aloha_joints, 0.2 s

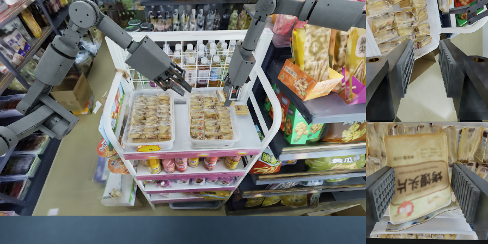R joints -9 63 21 -67 93 82 140, 560 -175 177, -1 12 -99, -100 -3 0, 50. L joints 20 92 -70 -82 -68 90 -59, 507 -8 271, -2 -69 -72, -19 -71 68, 24. Torso joints 372. Base. Head 0 52. Camera 56 -6 666, 62 0 -79, 0 -100 0
[0.353, 1.611, -1.226, -1.438, -1.184, 1.577, -1.035, 0.29, -0.155, 1.100, 0.361, -1.174, 1.616, 1.427, 2.438, 0.62, 0.372, 0.000, 0.000, 0.000, 0.000, 0.902]

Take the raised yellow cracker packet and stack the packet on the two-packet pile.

[0.320, 1.618, -1.192, -1.357, -1.230, 1.581, -0.792, 0.31, -0.118, 1.173, 0.297, -0.997, 1.524, 1.526, 2.351, 0.60, 0.372, 0.000, 0.000, 0.000, 0.000, 0.901]
